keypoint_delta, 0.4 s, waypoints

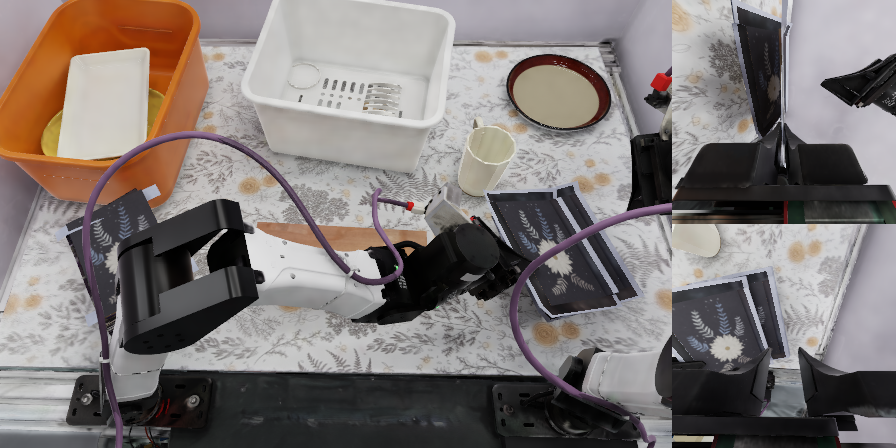R 425 601 358, -1 91 40, 100 -3 9, 39. L 260 645 290, 76 40 51, 39 -91 12, 2. Camera 775, -1 88 48, 100 1 0

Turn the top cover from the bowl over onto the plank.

R499500500496501500505501501 L499499502500502498504494499
